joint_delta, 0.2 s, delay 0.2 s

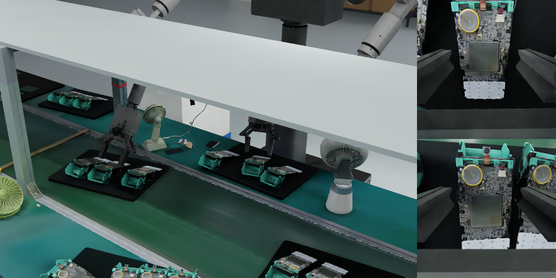R joints 142 -71 -131 -49 28 53 28, 697 -297 59, 59 2 -81, 19 -97 12, 73. L joints 43 99 -4 -80 -29 95 -123, 322 88 63, 31 13 -94, 32 -95 -2, 72. Camera 1783 984 934, -71 -55 -43, -61 79 0

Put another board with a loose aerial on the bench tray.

R509477490576510445480502 L509498515539507457511502
